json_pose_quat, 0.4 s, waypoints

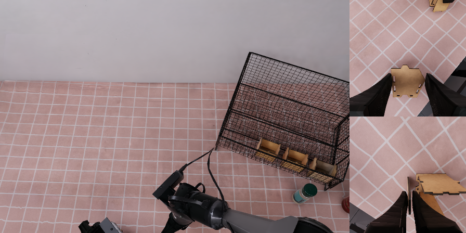R 173 -19 47, -1 -2 -100, 73 -68 1, 9. L 119 160 64, 33 -36 -87, -74 -67 0, 51. Camera 18 8 939, 47 0 -88, 0 -100 1
{"right": {"position": [0.173, -0.019, 0.047], "rotation": [0.008, 0.917, 0.399, -0.008], "gripper": 0.009}, "left": {"position": [0.119, 0.160, 0.064], "rotation": [0.101, 0.884, -0.395, 0.230], "gripper": 0.051}}

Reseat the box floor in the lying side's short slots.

{"right": {"position": [0.174, -0.017, 0.050], "rotation": [0.003, 0.917, 0.399, -0.001], "gripper": 0.008}, "left": {"rotation": [0.103, 0.882, -0.396, 0.234], "gripper": 0.040}}
